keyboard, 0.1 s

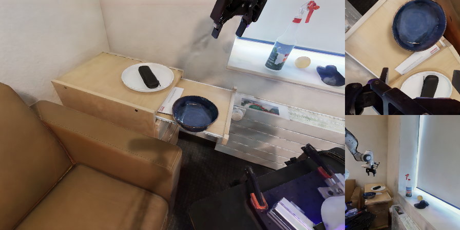R 166 166 507, -16 98 14, -89 -8 -46, 85. Camera 470, 4 70 72, 100 -6 0

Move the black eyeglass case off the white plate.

> a8 f6 w7
